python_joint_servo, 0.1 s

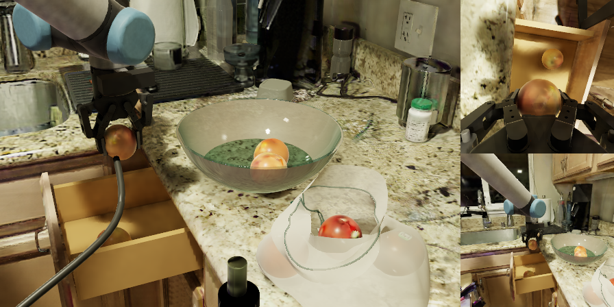R joints -167 -71 111 -130 -90 111, 493 248 47, -1 0 -100, -99 15 1, 55. Camera 80 -570 488, 57 68 -46, 77 -64 0
arm.servo_j([-2.920, -1.243, 1.941, -2.262, -1.572, 1.945])
arm.gripper.move(0.055)

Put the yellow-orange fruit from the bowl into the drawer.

arm.servo_j([-2.836, -1.058, 2.011, -2.526, -1.571, 2.166])
arm.gripper.move(0.032)
